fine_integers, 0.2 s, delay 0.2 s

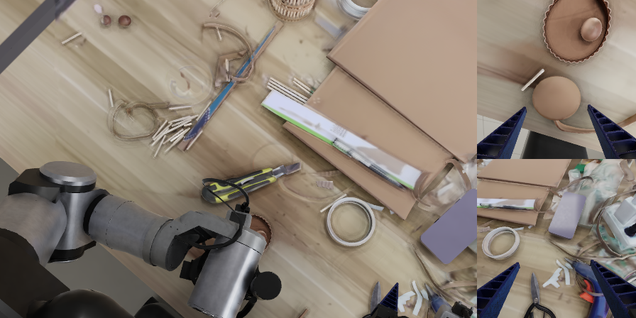R 344 -227 115, 76 19 -62, 23 -97 0, 103. L 166 57 37, -1 2 -100, 41 -91 -2, 89. Camera 171 32 1023, 19 14 -97, 61 -79 0
34441,-22748,11510,-27141,-3173,-13207,10303,16619,5704,3705,-30522,-6516,86,8872

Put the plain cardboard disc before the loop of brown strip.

34436,-22746,11506,-27133,-3190,-13178,10338,16631,5846,2608,-30471,-6487,55,8942
